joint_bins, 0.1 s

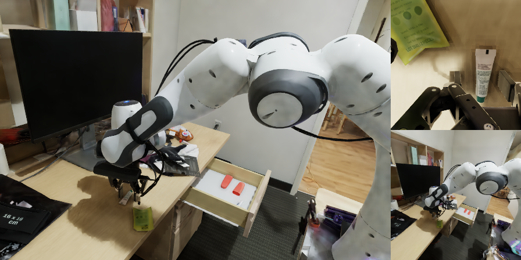R joints 31 59 -24 -85 30 137 65, 680 136 10, -1 -1 -100, 93 36 -1, 52. Camera 183 597 597, 45 -79 -42, -83 -54 12

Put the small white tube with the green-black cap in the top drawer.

128 129 128 128 128 128 128 150
